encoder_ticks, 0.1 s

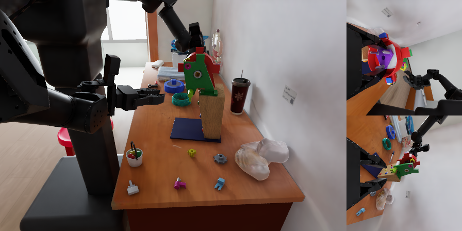R joints 143 -103 -70 -131 -27 -29 -47, 283 -137 251, 84 50 -21, 52 -86 1, 34. L joints 91 143 38 -68 78 -57 -48, 442 58 278, -14 -96 -25, -96 19 -22, 62. Camera 307 -780 552, 3 86 -51, 100 -4 -1
3678,879,1255,558,1744,1722,1516,34,3083,3680,2480,1271,2933,1403,1499,62

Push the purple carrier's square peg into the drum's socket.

3678,879,1255,558,1744,1722,1516,35,3090,3681,2481,1279,2903,1376,1529,56
